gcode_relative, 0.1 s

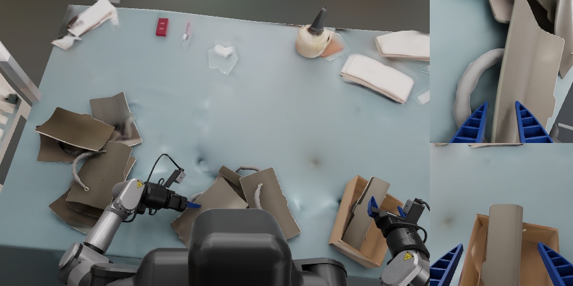R 265 -564 204, 78 -19 -60, -33 -93 -13, 89. L 303 72 38, -3 -77 -64, -38 -58 72, 32. Camera 13 16 1252, 41 -1 -91, 0 -100 1

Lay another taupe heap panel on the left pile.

T1 G91 G1 X0.0 Y0.0 Z0.0 A0.0 B0.0 C0.0 S89.3
T2 G91 G1 X0.9 Y1.2 Z0.5 A0.0 B0.0 C0.0 S32.0
